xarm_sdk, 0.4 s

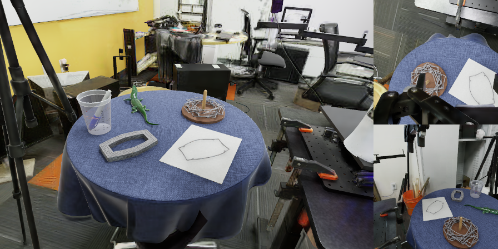R 343 -44 362, -14 -28 -95, -25 94 -24, 88. Camera 413 556 378, 15 -84 -52, -98 -21 6
arm.set_servo_cartesian([342.7, -44.3, 362.1, -165.5, -11.8, -168.4])
arm.set_gripper_position(849)

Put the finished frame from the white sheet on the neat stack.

arm.set_servo_cartesian([395.3, 24.7, 251.6, -171.6, -8.2, -161.0])
